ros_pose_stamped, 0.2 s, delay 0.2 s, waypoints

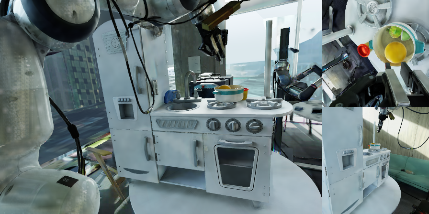R 689 -119 221, 47 -19 -86, -66 57 -49, 20. Camera -65 -359 220, 77 59 -24, 58 -81 -10
pose: {position: {x: 0.6887, y: -0.1192, z: 0.2205}, orientation: {x: -0.422, y: 0.868, z: -0.194, w: 0.178}}
gripper: {position: 0.0204}

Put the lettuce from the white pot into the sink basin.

pose: {position: {x: 0.7331, y: -0.1388, z: 0.1557}, orientation: {x: -0.430, y: 0.890, z: -0.111, w: 0.105}}
gripper: {position: 0.0200}
